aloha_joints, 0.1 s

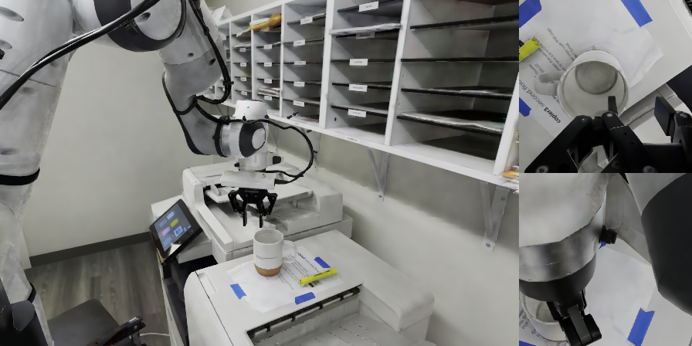R joints -16 23 26 -119 -15 140 -12, 582 92 157, 0 0 -100, -50 87 0, 44. Camera -6 -462 586, 70 63 -33, 66 -75 -1
[-0.286, 0.409, 0.449, -2.070, -0.265, 2.437, -0.210, 0.50]

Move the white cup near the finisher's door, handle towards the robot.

[-0.285, 0.415, 0.448, -2.066, -0.266, 2.438, -0.207, 0.50]
